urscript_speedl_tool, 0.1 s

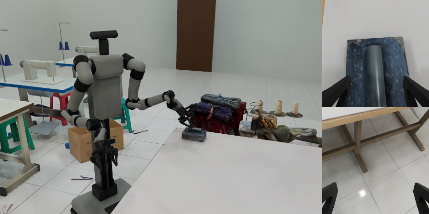R -264 772 1254, 42 64 -64, -73 -18 -66, 89. L 202 730 1672, 64 71 -31, -43 -1 -90, 61. Base. Camera 922, 0 34 94, 100 0 0

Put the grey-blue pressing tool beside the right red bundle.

speedl(in_tool([0.000, 0.000, 0.000, 0.00, 0.00, 0.00]), a=5) # right
rq_move(3) # right
speedl(in_tool([-0.012, -0.036, 0.021, 0.24, -0.02, 0.02]), a=5) # left
rq_move(82) # left
set_base([0.000, 0.000, 0.00])
